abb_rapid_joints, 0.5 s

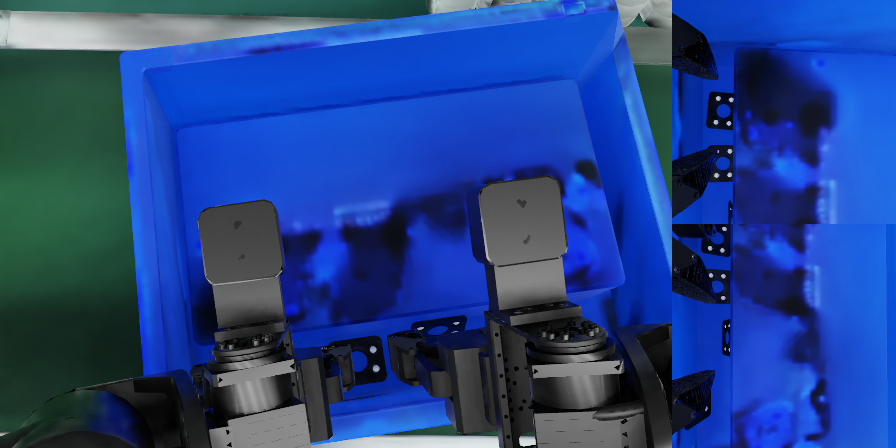R joints -54 -32 58 -88 -122 53 -72, 496 -106 117, 30 5 -95, 15 -99 0, 68. L joints -71 28 -91 -91 142 11 75, 470 47 94, 23 3 -97, 15 -99 0, 69. Camera 438 5 712, 25 -1 -97, 1 -100 2
T_ROB_R: MoveAbsJ [-54.3,-31.7,57.9,-87.7,-122.1,52.6,-72.2], vmax, fine, tool0;
T_ROB_R: g_MoveTo 68.2;
T_ROB_L: MoveAbsJ [-70.7,27.9,-91.2,-90.8,142.4,11.0,75.0], vmax, fine, tool0;
T_ROB_L: g_MoveTo 68.7;

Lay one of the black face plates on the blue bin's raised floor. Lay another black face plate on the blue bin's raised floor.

T_ROB_R: MoveAbsJ [-58.8,-23.0,62.7,-66.5,-119.2,59.7,-63.7], vmax, fine, tool0;
T_ROB_R: g_MoveTo 67.6;
T_ROB_L: MoveAbsJ [-70.8,20.8,-93.6,-69.2,148.5,29.2,66.9], vmax, fine, tool0;
T_ROB_L: g_MoveTo 68.2;
